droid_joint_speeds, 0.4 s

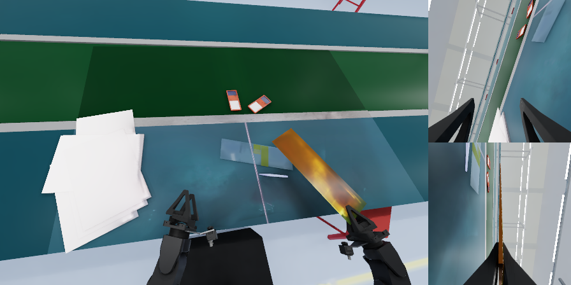R joints 42 29 -19 -97 54 -24 -27, 237 -409 92, 98 22 -2, 2 2 100, 3. L joints -16 -18 -23 110 -62 5 -8, 347 115 107, 95 -32 0, -10 -29 -95, 54. Camera 272 111 647, 41 -17 -90, -15 -98 12

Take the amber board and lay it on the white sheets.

[-0.22, -0.02, 0.51, -0.37, 0.39, 0.30, 0.11, 1.00, 0.01, -0.18, -0.23, 0.12, -0.62, -0.07, -0.01, 0.55]
